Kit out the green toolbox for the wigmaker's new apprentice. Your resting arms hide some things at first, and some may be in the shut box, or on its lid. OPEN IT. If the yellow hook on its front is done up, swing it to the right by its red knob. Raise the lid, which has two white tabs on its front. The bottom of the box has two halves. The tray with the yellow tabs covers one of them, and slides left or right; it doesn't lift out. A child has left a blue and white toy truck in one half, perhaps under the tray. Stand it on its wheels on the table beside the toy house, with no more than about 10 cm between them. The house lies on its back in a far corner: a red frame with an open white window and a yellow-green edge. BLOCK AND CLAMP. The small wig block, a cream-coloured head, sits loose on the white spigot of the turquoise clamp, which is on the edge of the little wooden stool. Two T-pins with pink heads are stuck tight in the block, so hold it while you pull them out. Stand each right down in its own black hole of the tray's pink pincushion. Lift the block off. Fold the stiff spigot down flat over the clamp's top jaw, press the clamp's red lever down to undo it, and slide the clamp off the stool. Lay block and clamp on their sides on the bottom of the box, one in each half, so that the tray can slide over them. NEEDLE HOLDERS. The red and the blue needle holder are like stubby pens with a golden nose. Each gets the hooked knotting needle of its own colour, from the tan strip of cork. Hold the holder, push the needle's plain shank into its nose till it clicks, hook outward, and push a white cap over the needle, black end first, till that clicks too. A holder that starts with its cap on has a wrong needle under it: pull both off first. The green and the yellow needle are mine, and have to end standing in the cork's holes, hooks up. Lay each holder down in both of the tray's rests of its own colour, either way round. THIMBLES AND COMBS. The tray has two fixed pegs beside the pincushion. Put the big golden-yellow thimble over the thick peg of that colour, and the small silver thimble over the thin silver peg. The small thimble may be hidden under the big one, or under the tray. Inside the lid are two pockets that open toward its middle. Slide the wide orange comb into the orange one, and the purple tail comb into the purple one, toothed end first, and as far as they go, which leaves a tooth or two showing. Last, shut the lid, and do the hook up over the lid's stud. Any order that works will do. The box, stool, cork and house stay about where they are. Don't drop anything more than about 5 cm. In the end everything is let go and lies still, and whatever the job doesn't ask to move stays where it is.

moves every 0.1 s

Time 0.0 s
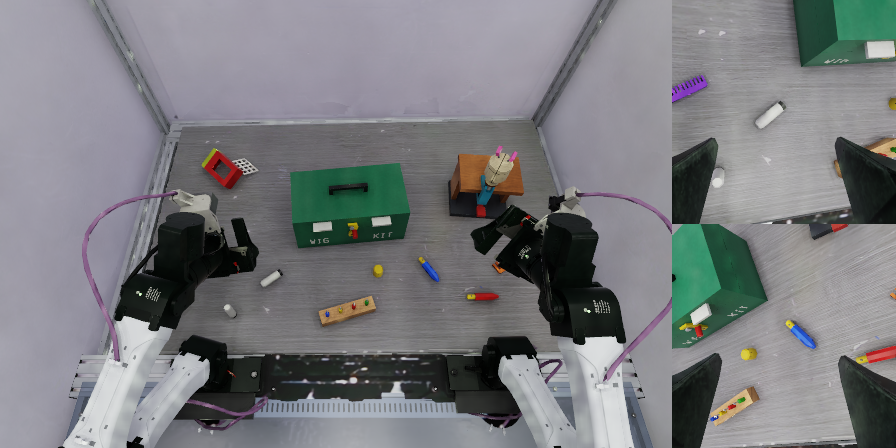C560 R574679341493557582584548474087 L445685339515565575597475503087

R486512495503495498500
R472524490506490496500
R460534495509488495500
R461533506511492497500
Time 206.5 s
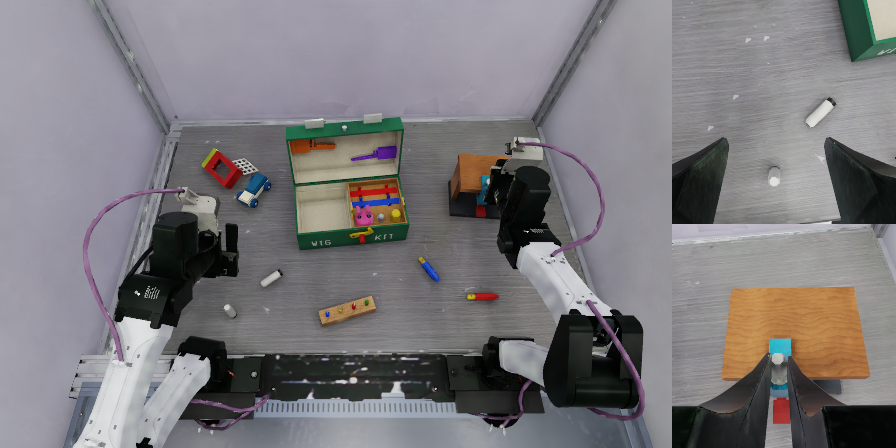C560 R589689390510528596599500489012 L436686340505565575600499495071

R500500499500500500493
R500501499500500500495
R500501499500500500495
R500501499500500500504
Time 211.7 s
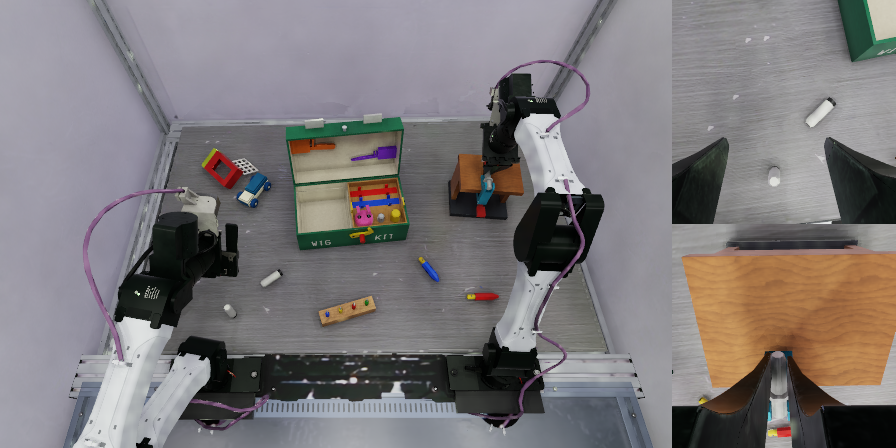C560 R590702401505593535600499490012 L436686340505565575600499495071

R499500499496500502490
R499500499497500501490
R499500498499500501516
R499500498499500501516
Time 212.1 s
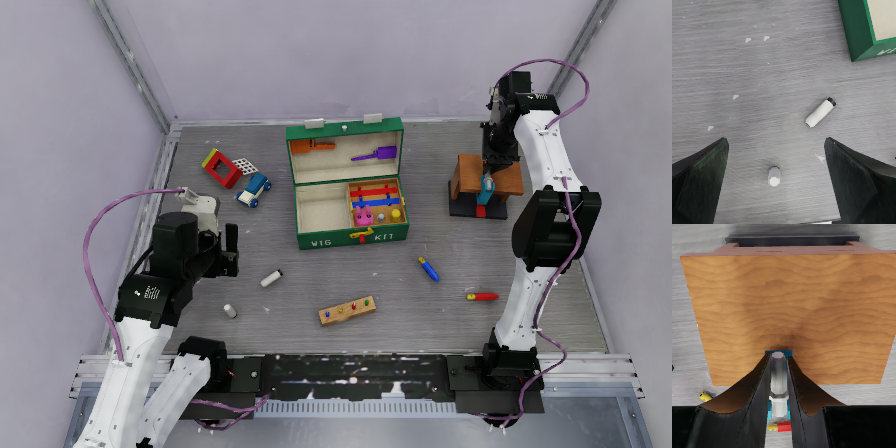C560 R589702401504595532600499490019 L436686340505565575600499495071

R499500499499500501514
R500496498
R501491498
R501489498
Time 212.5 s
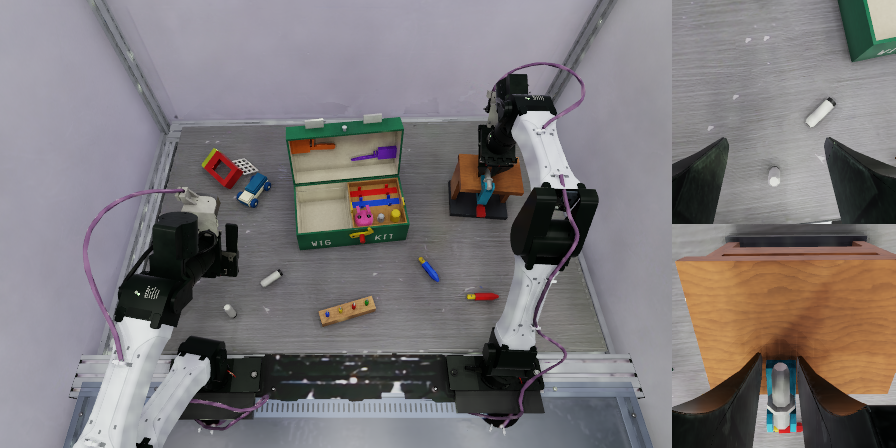C560 R589705401503595531600500491026 L436686340505565575600499495071

R501489498
R500478494
R500467490
R499462485504501499500
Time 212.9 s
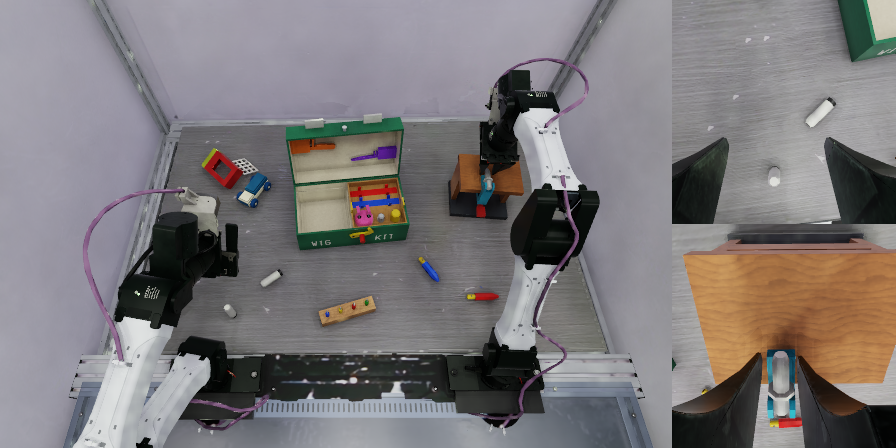C560 R589700401503595531600500490026 L436686340505565575600499495071

R499461482506501499500
R498464475510501499500
R498467472513500498500
R497475467516500498500
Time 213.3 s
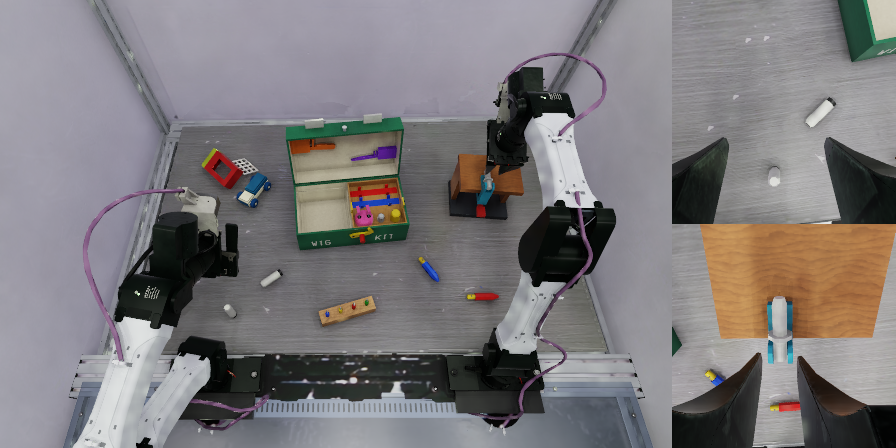C560 R589691392503593538600500490026 L436686340505565575600499495071

R497478471519500497500
R497490470522500497510
R497498470523500497510
R497514467523500497507
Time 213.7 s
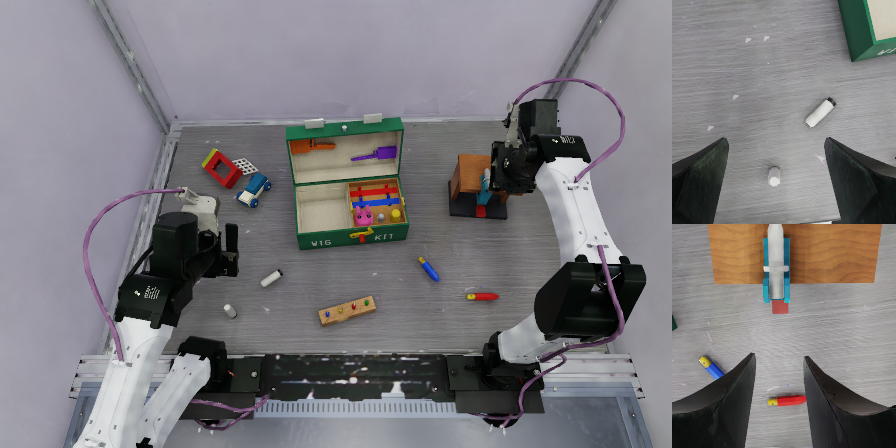C560 R588690377504586551600501490035 L436686340505565575600499495071

R497523467524500496500
R497535475525501496500
R498542482525501496500
R499539511523501497500
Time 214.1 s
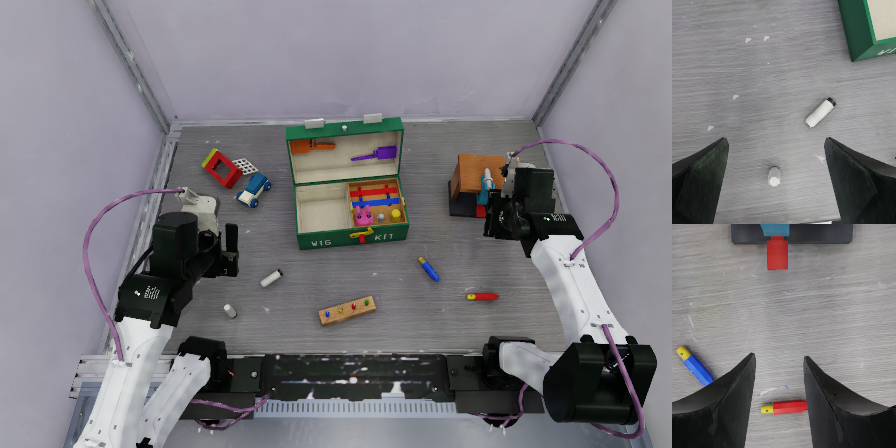C560 R587704362506577564600501491035 L436686340505565575600499495071

R501533534520501498500
R501518550516501498500
R501510551514501498500
R501504538510501498500
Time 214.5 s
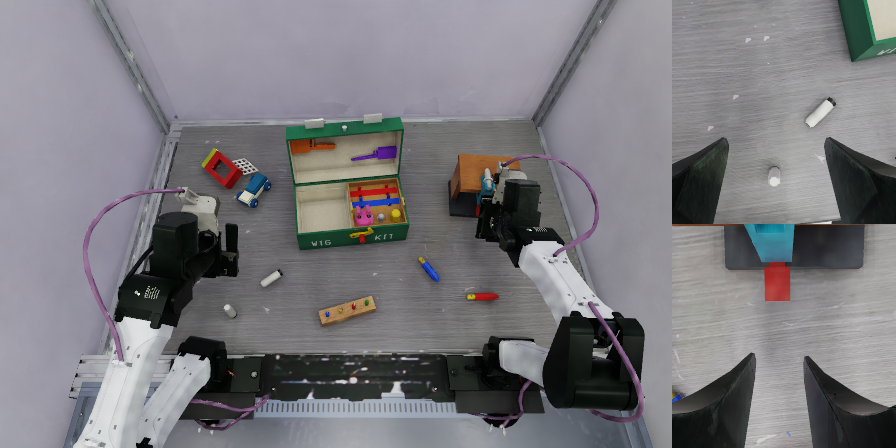C560 R587714371506571570600501491035 L436686340505565575600499495071

R500497528510501498500
R500496518508501498500
R500496513506501499500
R500498510504501499500
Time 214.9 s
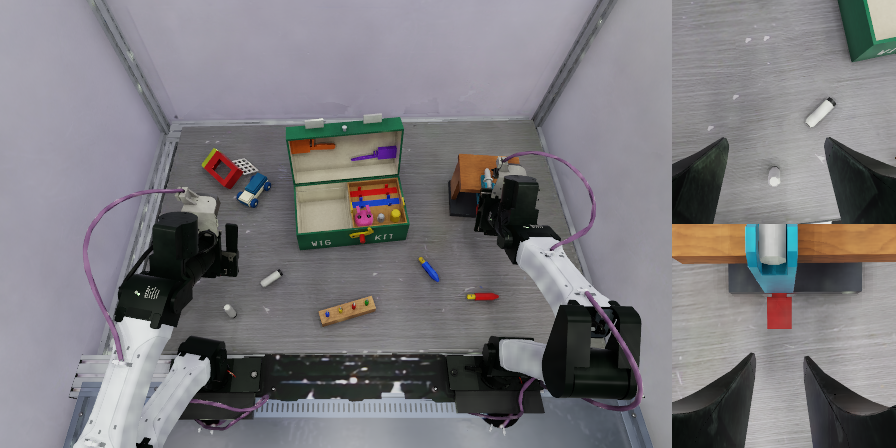C560 R587713375506567574600501491035 L436686340505565575600499495071

R500500507503501499500
R500500507
R500500506
R499500505
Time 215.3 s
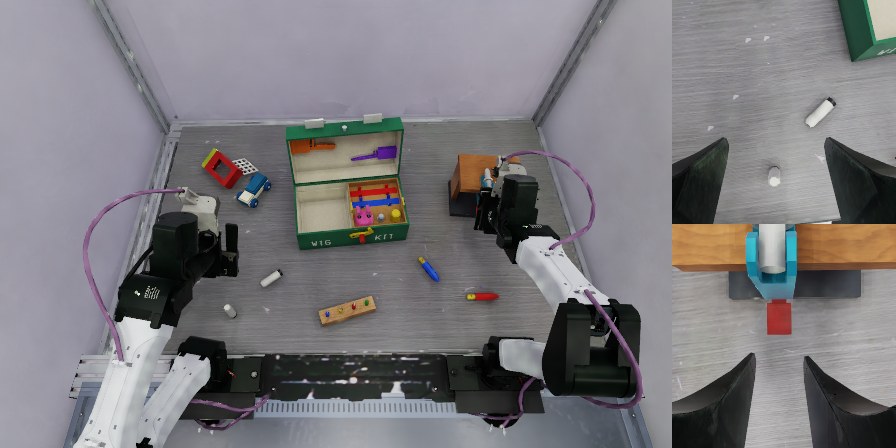C560 R587713376507566575600501490035 L436686340505565575600499495071

R499501503
hold
R500503499
R501503498
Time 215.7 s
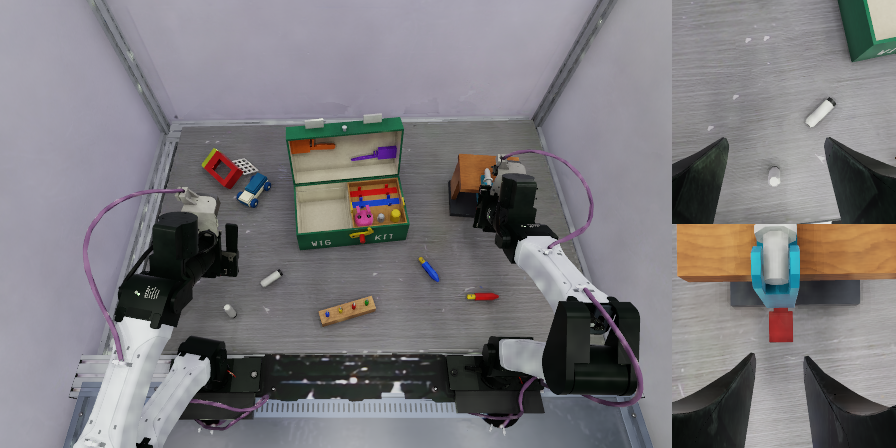C560 R587712377508564576599500490035 L436686340505565575600499495071

R500504497
R500503497
R500503498
hold
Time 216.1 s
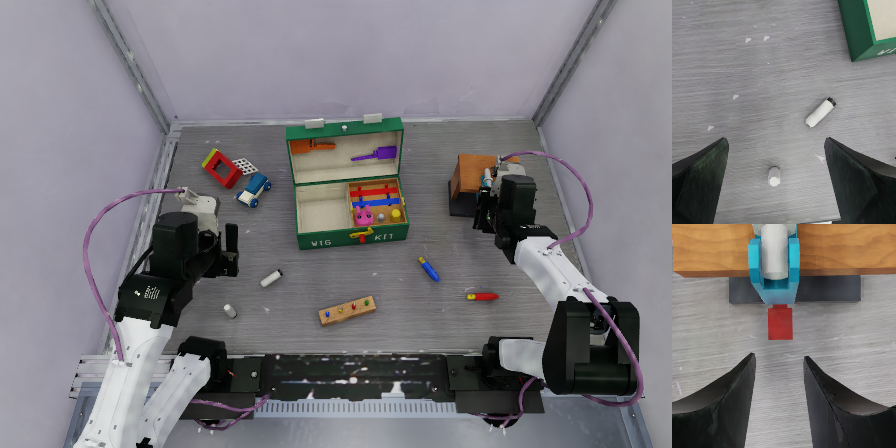C560 R587713377508565576599500490035 L436686340505565575600499495071

hold
R501507506
R501513512
R501514515
R502511516
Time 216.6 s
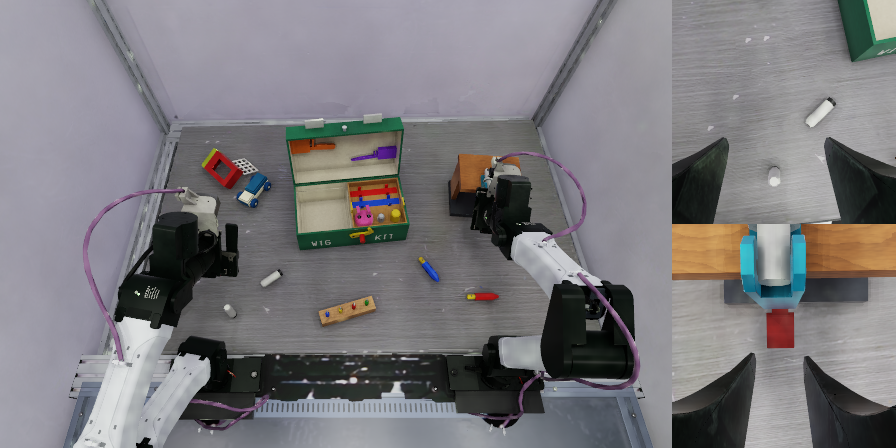C560 R587718378508568573599500490035 L436686340505565575600499495071

R502502515
R502498514503500500500
R502496512503500500500
R502495512
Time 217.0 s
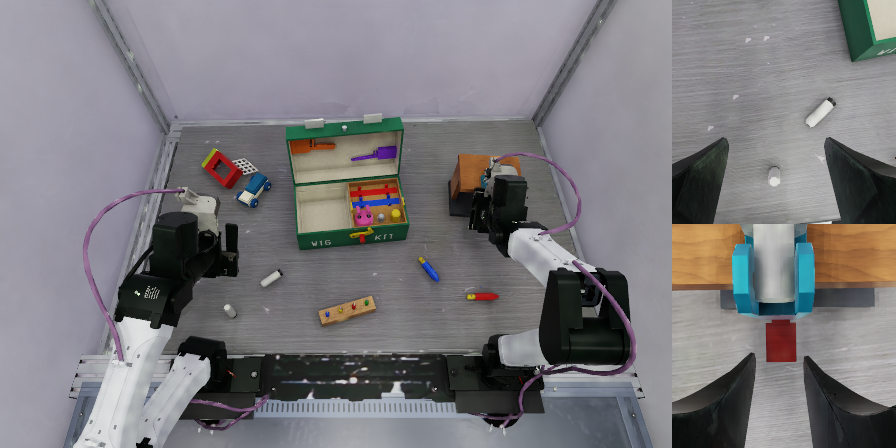C560 R587721380508568573599500490035 L436686340505565575600499495071

R502492511504500500500
R502490511504500500500
R502489510504500500500
R502489509504500500500
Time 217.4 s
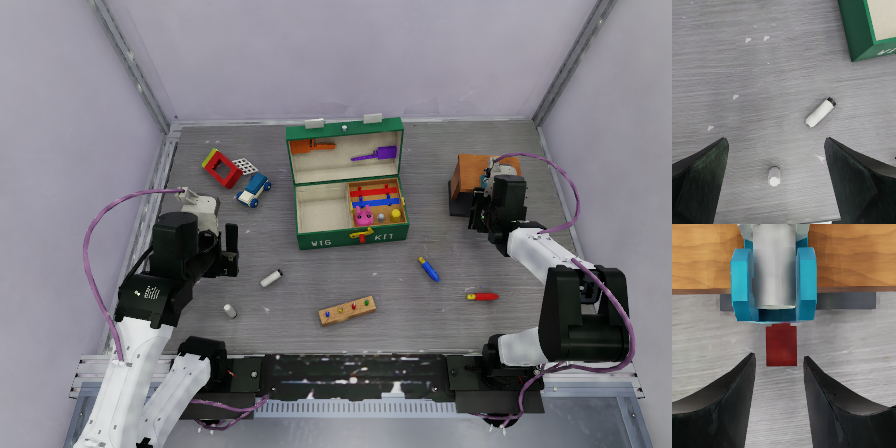C560 R587721381508568573599500490035 L436686340505565575600499495071

R502489509503500500500
R502490508503500500500
R502490508503500500500
R501494505
R500497502
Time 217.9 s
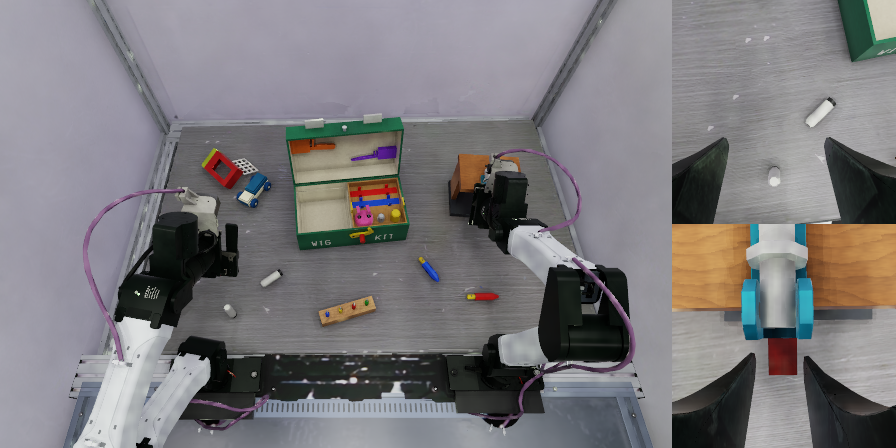C560 R587719383508566575599500490035 L436686340505565575600499495071

hold
hold
R500500500500499500492
R501500500500499500492
R501500500500500500484
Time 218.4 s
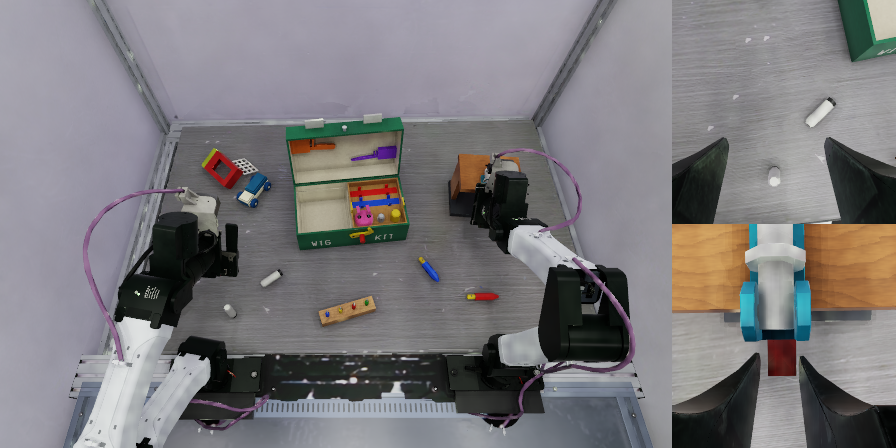C560 R587719383508566575599500489027 L436686340505565575600499495071

R501500500500500499484
R500500500500500499484
R498500500500499500487
R499500500500499500492
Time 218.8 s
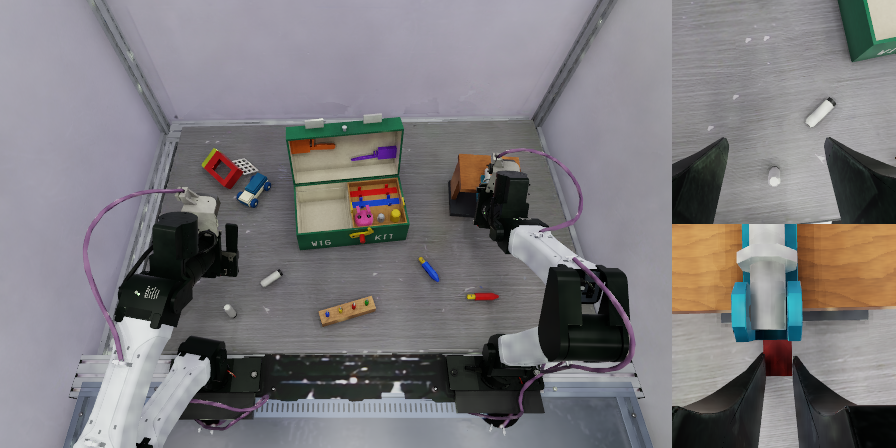C560 R588719383509566575599500489019 L436686340505565575600499495071

R499500500500499500492
R499500500500499500492
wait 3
R501502501502500499490
R502503502503500499490
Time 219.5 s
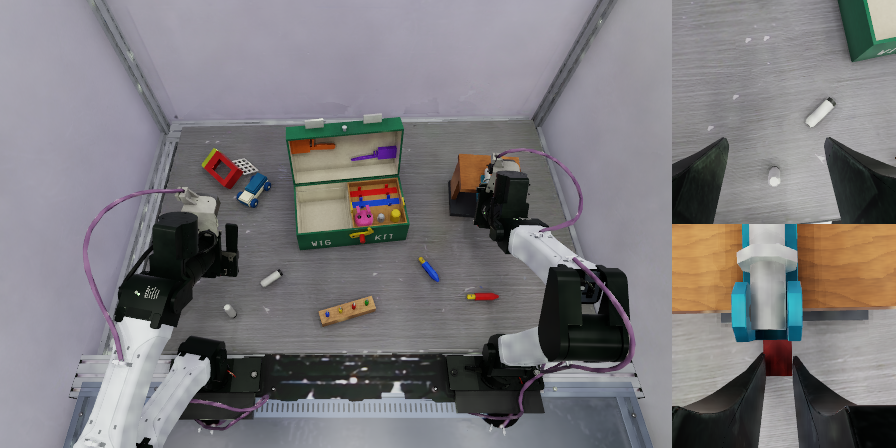C560 R588719383509566575599500489019 L436686340505565575600499495071

R502507503505500499490
R502510505508500499490
R501513507510500499490
R501514509510500499490
